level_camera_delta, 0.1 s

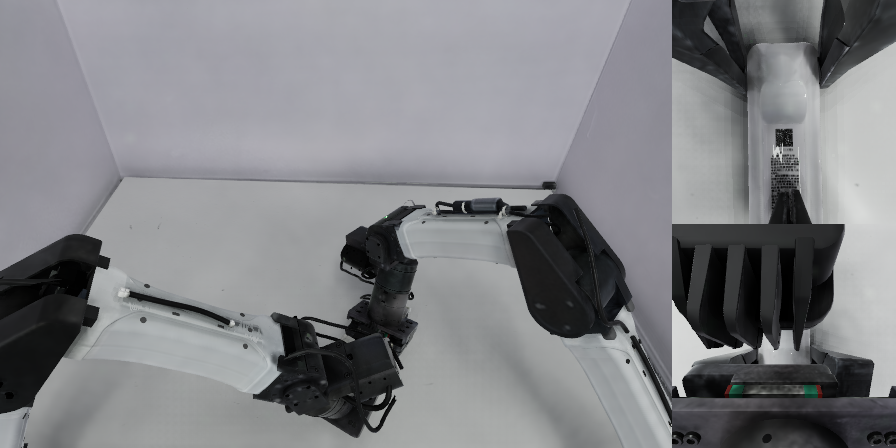R 68 656 404, -21 89 -42, -86 3 50, 50. L 27 633 329, 23 89 39, 86 1 -52, 0. Camera 671, 1 66 76, 100 -2 0

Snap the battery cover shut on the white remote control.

R503500501500501499490 L495511499498501502500
